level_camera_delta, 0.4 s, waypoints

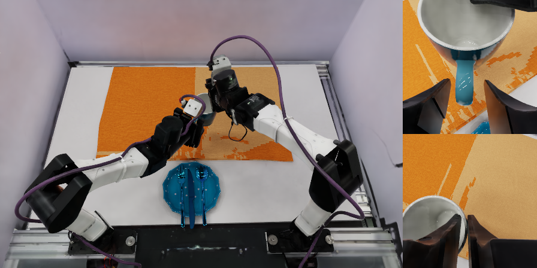R 50 742 573, -29 55 78, 94 -1 35, 8. L -10 804 504, 50 34 80, 85 0 -53, 44. Camera 964, 1 86 51, 100 -1 0

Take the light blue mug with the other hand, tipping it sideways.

R500501499500499501492 L500501499500500500456
